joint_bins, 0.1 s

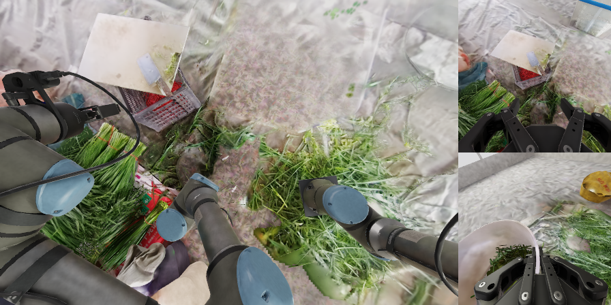R joints -142 -93 -106 -84 53 126, 34 -826 427, -62 -20 -76, -15 98 -13, 9. L joints -45 -54 -111 -84 72 40, 373 365 615, 48 2 -87, 1 -100 -1, 88. Camera 142 -17 1049, 13 11 -99, -14 -98 -13

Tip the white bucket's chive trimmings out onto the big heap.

115 133 135 111 131 138 0 128 128 128 128 128 128 255
